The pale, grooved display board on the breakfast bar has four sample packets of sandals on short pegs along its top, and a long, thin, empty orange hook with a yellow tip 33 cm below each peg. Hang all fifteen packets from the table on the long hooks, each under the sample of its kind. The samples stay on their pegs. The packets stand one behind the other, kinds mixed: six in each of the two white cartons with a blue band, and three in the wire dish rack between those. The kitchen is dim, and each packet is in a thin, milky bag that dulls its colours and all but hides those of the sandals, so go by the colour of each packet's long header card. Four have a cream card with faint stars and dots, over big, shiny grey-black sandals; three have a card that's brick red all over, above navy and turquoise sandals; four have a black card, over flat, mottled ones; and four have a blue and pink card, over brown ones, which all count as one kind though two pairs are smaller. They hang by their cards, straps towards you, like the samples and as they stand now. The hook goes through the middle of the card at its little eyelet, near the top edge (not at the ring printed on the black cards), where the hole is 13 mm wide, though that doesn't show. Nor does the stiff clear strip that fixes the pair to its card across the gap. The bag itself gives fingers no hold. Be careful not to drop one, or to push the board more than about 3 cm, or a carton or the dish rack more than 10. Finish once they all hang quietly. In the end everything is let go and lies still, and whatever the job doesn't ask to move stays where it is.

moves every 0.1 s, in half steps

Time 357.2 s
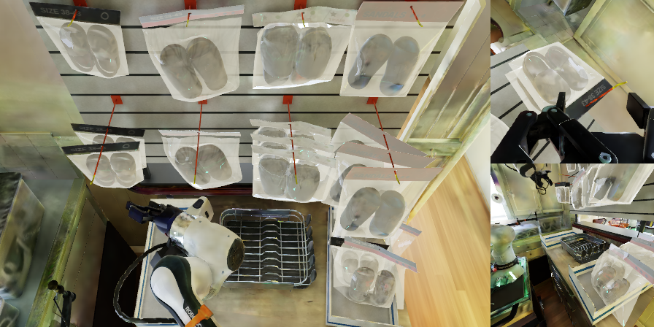C554 R430718376422531554442431456068e527725238

R523524483492498484500
R518522484493500488500
R513518487492500491500
R507518489491500494500
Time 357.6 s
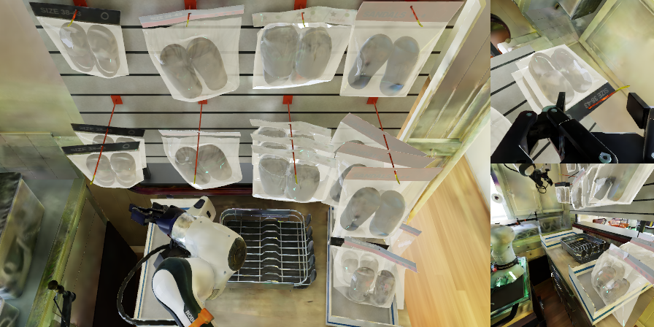C554 R431719375423535554439435455068e527725236

R505518490491500496500
R506516491491500496500
R506516491491502496500
R507512493492502498500
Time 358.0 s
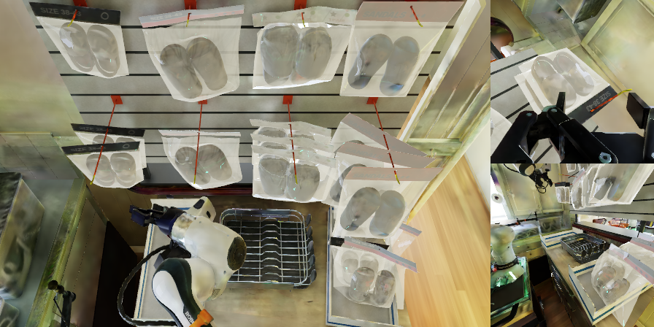C554 R432721374424537553438435457068e527725236

R506508494
R502504496
hold
hold
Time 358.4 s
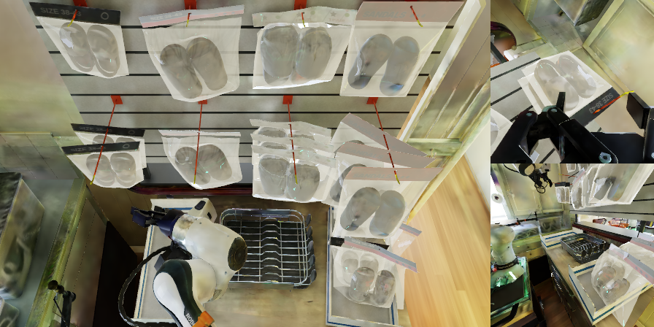C554 R432721373424538553438434459068e527726235

R518512496500500486500
R539526490501500471500
R561538488498500463500
R571542489496502460500
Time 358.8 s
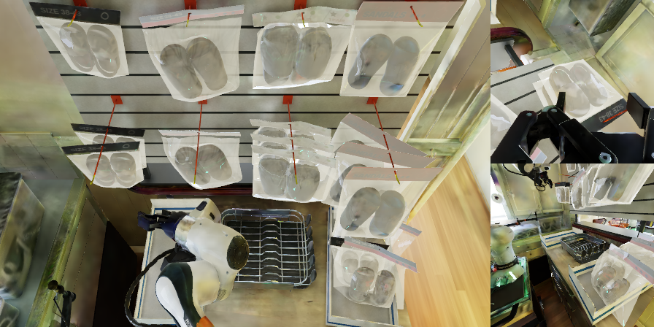C554 R438727372431549552429443459068e526726232

R576548493493504459500
R575550496493506459500
R554538499494506468500
R552538503494506471500
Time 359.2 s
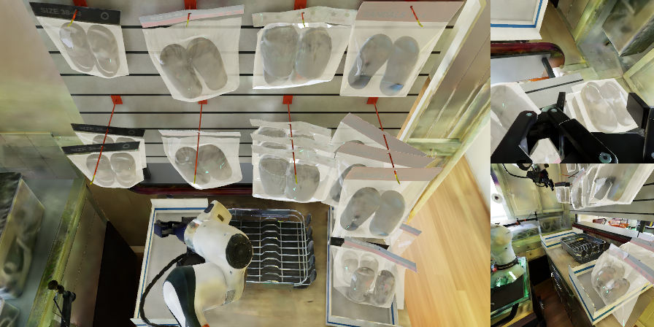C554 R450735370444565552417457464068e523727227

R554544507491508470500
R552542508490508473500
R556546510489510471500
R558550513489510471500
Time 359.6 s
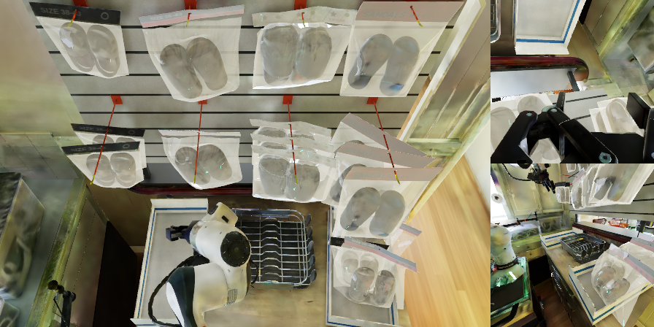C554 R460743370458575550410469470068e520726226

R557552516489510471500
R558554518488510470500
R560558517488510470500
R556556517486510471500
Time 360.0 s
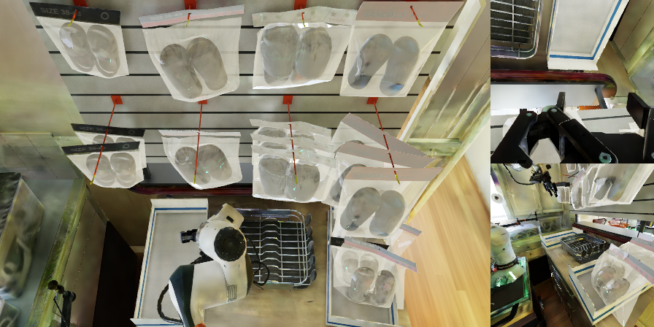C554 R471753370474584547404482478068e517726226

R556558514486510471500
R557558516486510471500
R554556515488508470500
R556558517488508470500
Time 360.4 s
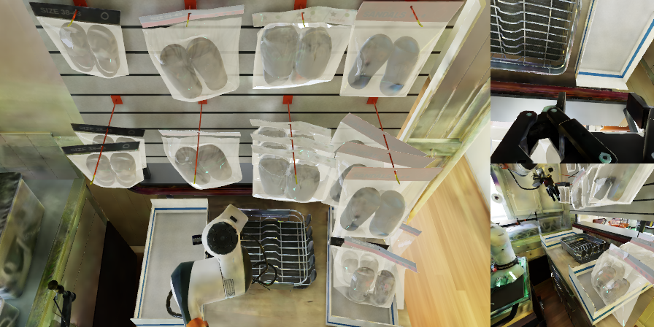C554 R482762371491591541401497486068e513724227

R556560517488508470500
R554558515486508471500
R556558514486508471500
R556558514486508471500
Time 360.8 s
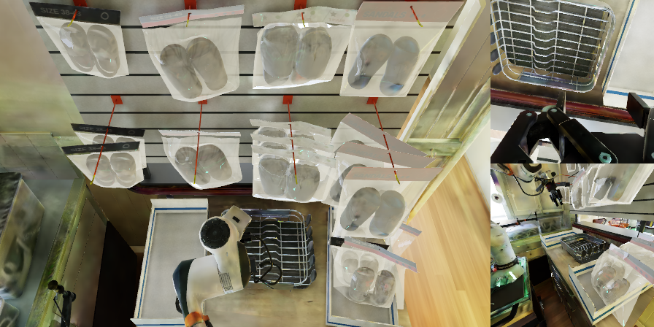C554 R493772371509593534401513491068e509723230

R553556514487506472500
R555556513486506471500
R559556511485506472500
R557554509486504474500
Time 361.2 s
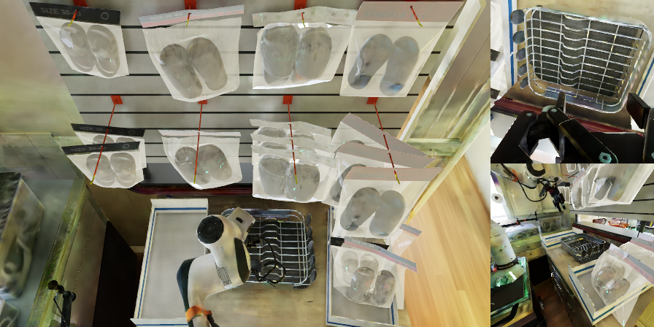C554 R504781371526593526404528495068e507722234

R559554508486504474500
R560554505486502474500
R560552505486502474500
R560552502486502474500
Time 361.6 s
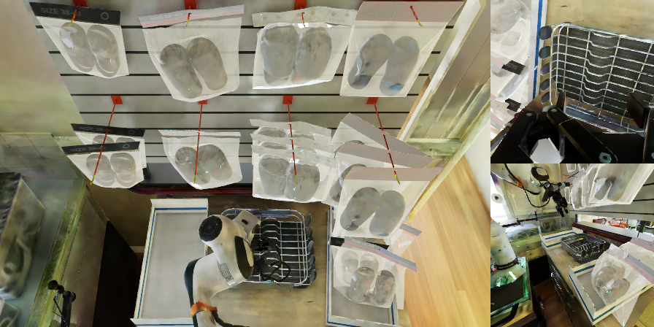C554 R517788370541589518409542496068e505721238

R562552501484502475500
R562552501485500476500
R564552500485500476500
R564550497485498476500
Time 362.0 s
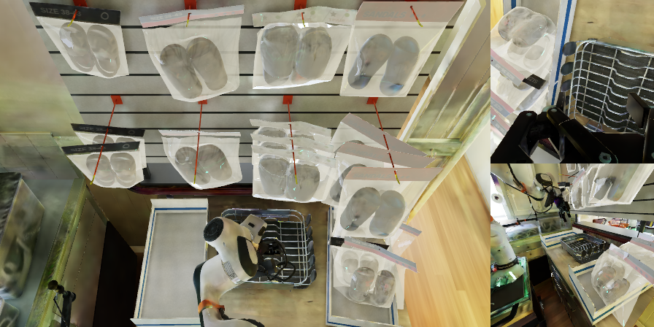C554 R529796367554584510416554495068e504720242

R564550497483498477500
R565550495483498477500
R567548494483498477500
R568548493482498478500
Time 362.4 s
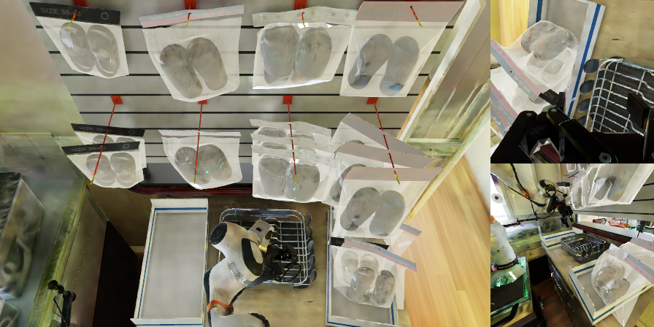C554 R542802364565576503425565491068e503720246

R544538499487496487500
R546536497487496487500
R552536496487494487500
R566542492485496483500
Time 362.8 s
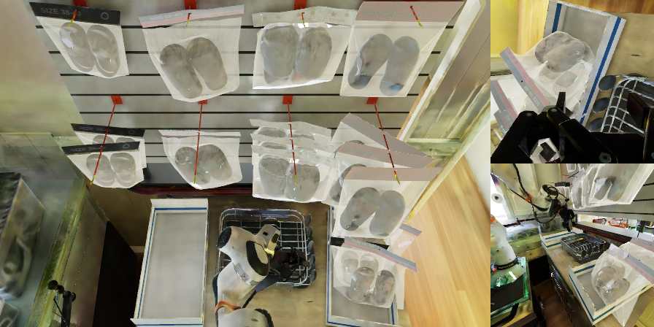C554 R552806361572569498431572487068e503720250

R549538495488496489500
R550540497488496489500
R554540497487494487500
R565544495486494485500
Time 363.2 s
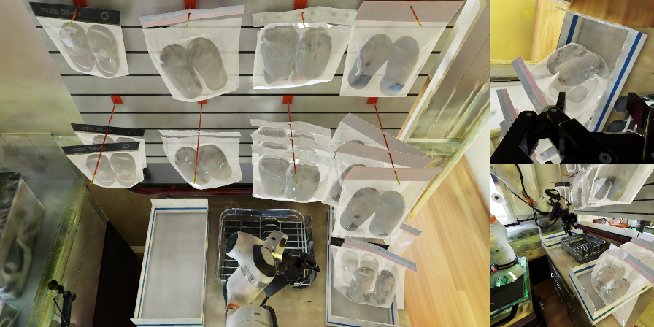C554 R562810358579561493439577482068e504720253

R548540498487494491500
R549542500489492490500
R555542501490490487500
R556542503491488489500
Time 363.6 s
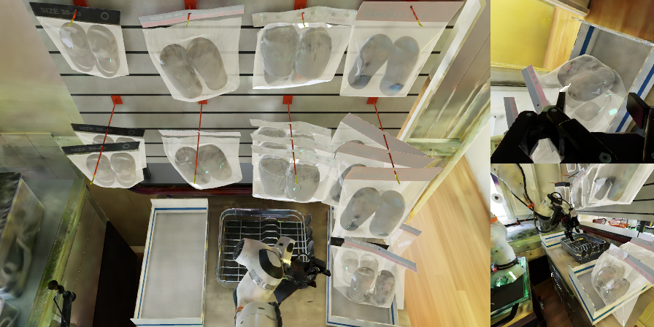C554 R573814355584553490447581476068e505720257

R564546500491486489500
R569546501493482488500
R546540506496486493500
R540536508499482494500
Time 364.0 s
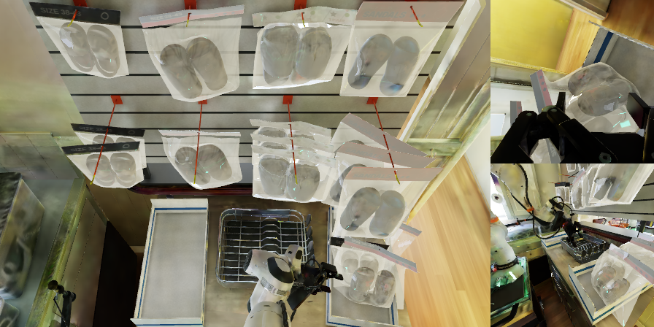C554 R584817352590544492456585471068e506720260

R540530511501478494500
R540524515506470494500
R539520513510468496500
R526510515513462499500
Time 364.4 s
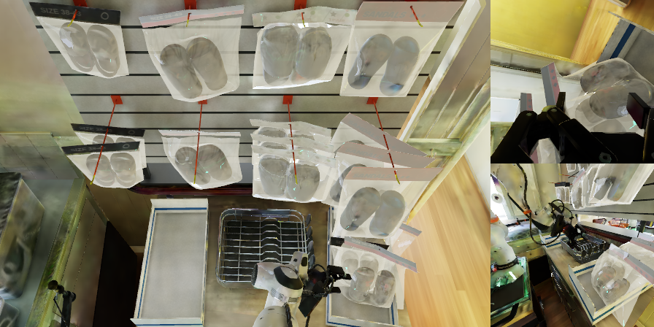C554 R593818353593537505467589469068e508720259

R513498518517460501500
R498486520522456505500
R488476522526452507500
R482472521527450509500
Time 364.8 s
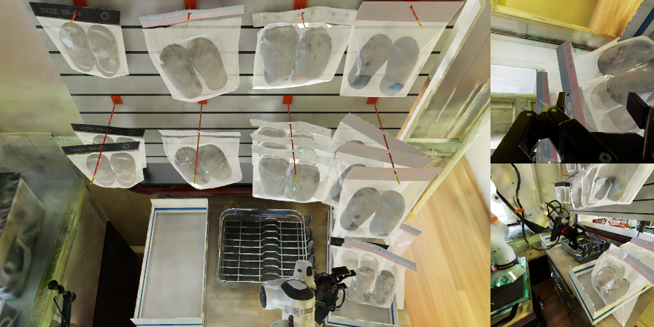C554 R596815357590532530475593473068e508720253

R481470519527452509500
R480470517527452509500
R479472520526452507500
R480484513517466508500
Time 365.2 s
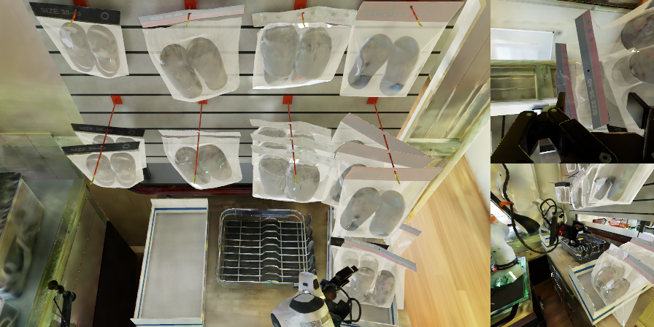C554 R597809360580526555481597482068e508720244

R479498508508480509500
R475506509503490508500
R474510511499492506500
R478512509497494507500
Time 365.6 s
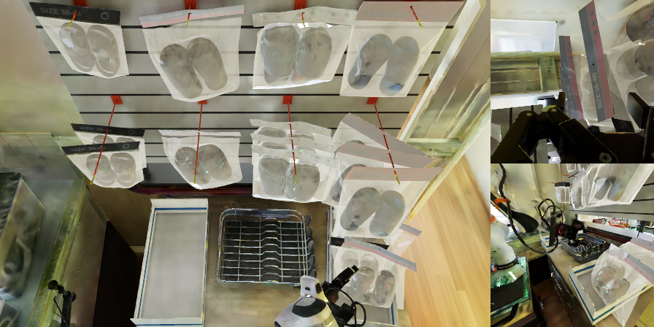C554 R596808360577525559480597485068e509721242

R481510507497494507500
R486508504498496504500
R494502501
hold
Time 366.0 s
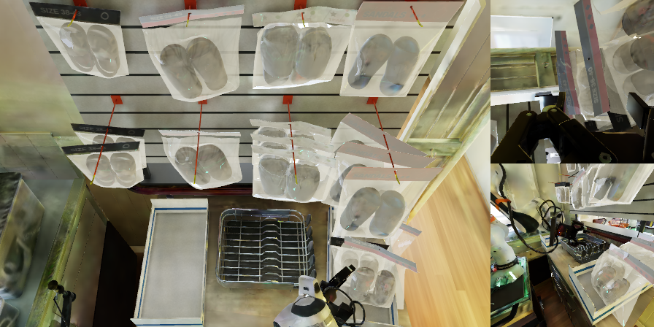C554 R594810361575527560479596484068e509721242

hold
hold
hold
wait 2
R502506511494500499500e506498513
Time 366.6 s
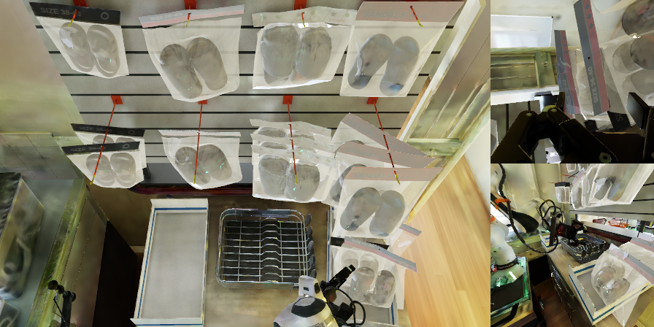C554 R594809361575527560479596484068e510721242

R507518538491504496500e516496549
R511536574481510493500e527496599
R515554606472516485500e528500655
R516568627465518477500e516508695
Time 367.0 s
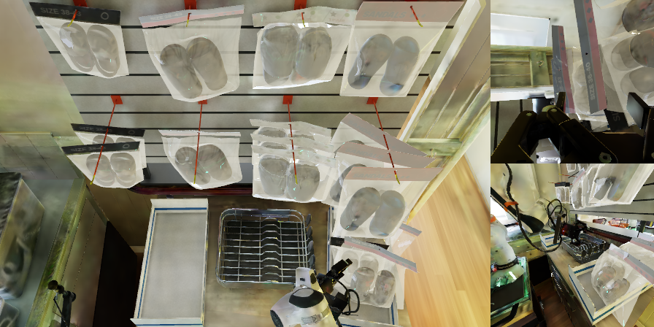C554 R593812369577529556481595476068e512721249

R513572626465518475500e498516704
R514562602472514478500e489520674
R516548568482512486500e492520623
R521532534490510492500
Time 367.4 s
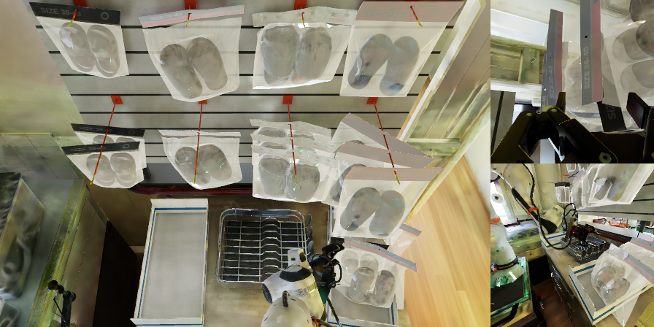C554 R592819382582528549489593465068e512722269

R521516515495508496500
R516508507498508497500
R513506501498508497500
R511508503499506498500
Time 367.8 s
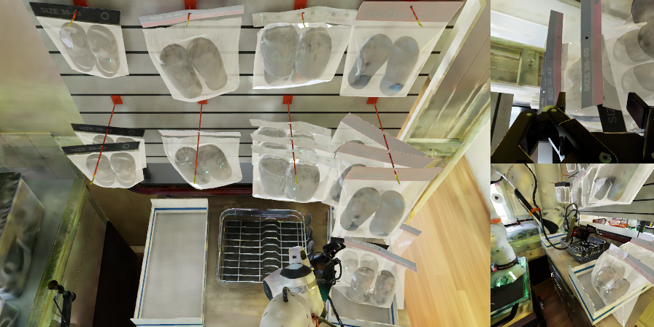C554 R594819383583528548490593464068e512722272

R507510503
R505510504
R502506503
R500502504
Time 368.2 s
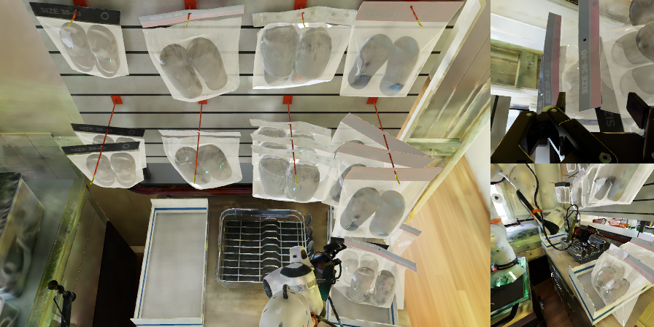C554 R595821383584528546490593464068e512723273

hold
hold
hold
hold
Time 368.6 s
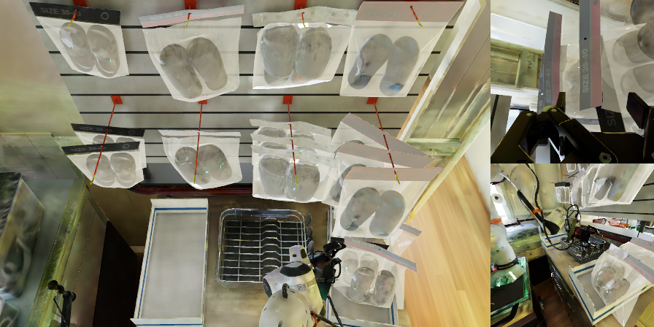C554 R595821384584527546490593464068e512723274

hold
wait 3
R514506508498500501500
R531512519498498504500
R553522533496496505500
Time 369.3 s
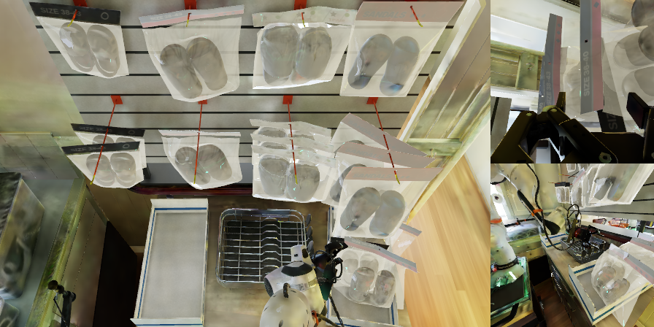C554 R597821384585528546489593464068e512723275

R569534546494494509500
R564534545493494507500
R563536548494494506500
R557536547496494505500
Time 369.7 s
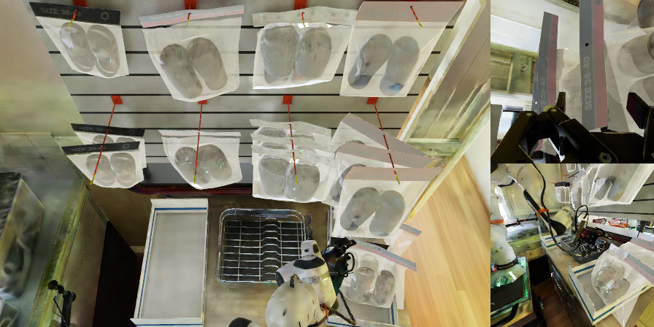C554 R606823388584531545487591461068e514726283

R551534544498492504500
R546532540498494504500
R541528536498494504500
R533524531499494503500
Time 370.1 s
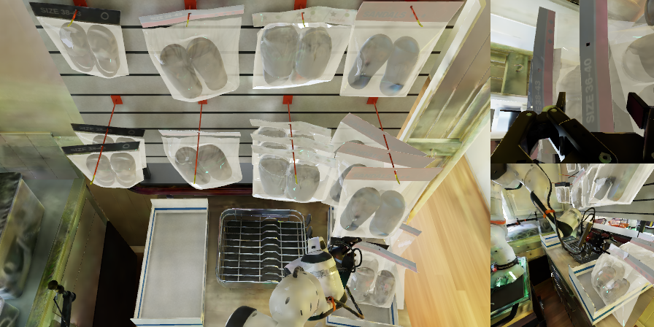C554 R612827393583532545486591461068e517730289

R529520527499494503500
R520516521
R519514519
R518514517
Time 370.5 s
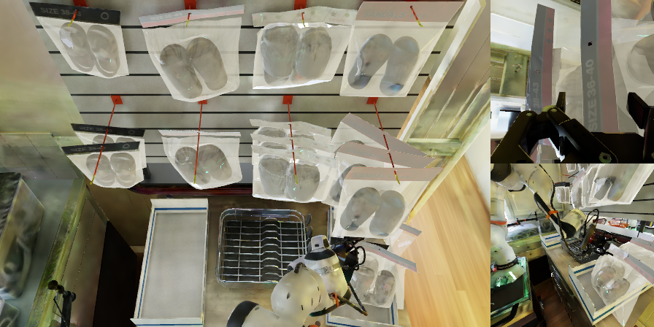C554 R615828395583532546486591461068e518732293

R518514517
R520516516
R514514515
R509512511
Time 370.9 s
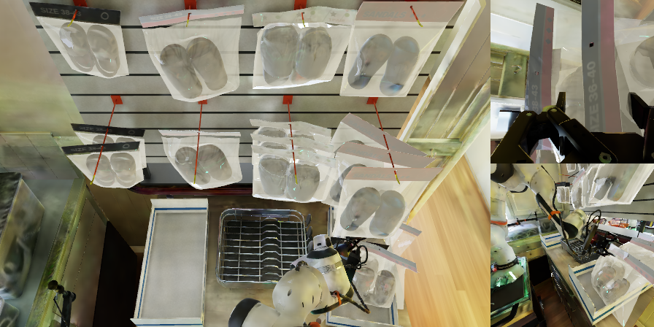C554 R617829396583532546486591461068e519733295

R504510510
R503508508
R501508506
R501508506
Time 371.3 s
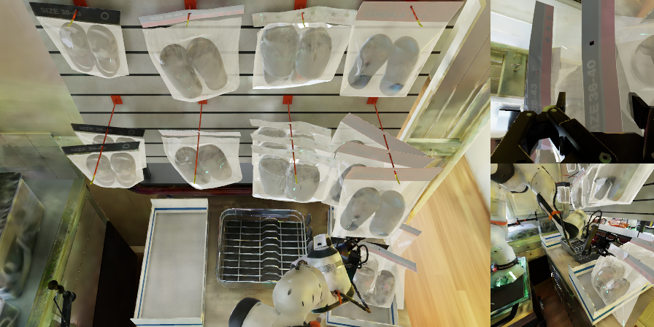C554 R617829397582533546486591460068e519734295

R502506503
R502504503
hold
hold
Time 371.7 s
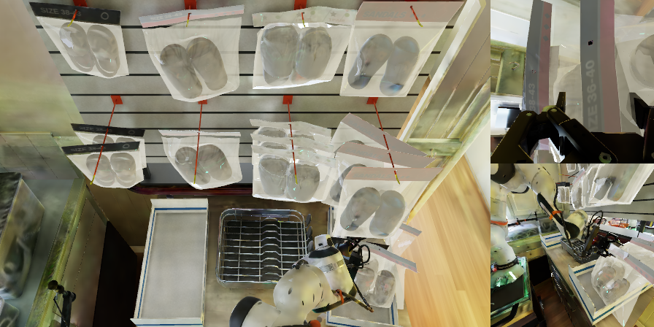C554 R618830397582533547486591460068e519734296

hold
hold
hold
R497498499499500498460
R497498499499500498460
